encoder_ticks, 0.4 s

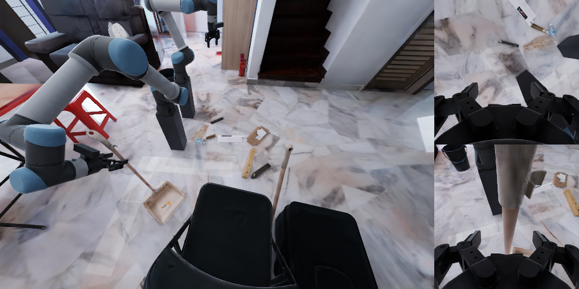R joints -286 -50 67 -60 -92 183, -28 -797 597, 16 71 -68, 96 -28 -6, 85. L joints -203 -117 116 -88 -90 17, 326 259 762, -1 1 -100, -64 -77 0, 85. Camera 476 -1114 1162, -5 61 -79, 100 8 0
-1206,1475,2815,1366,999,4128,85,-260,718,3367,1042,1028,2242,85

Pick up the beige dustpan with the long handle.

-1204,1472,2823,1360,996,4132,68,-260,718,3367,1042,1028,2242,85
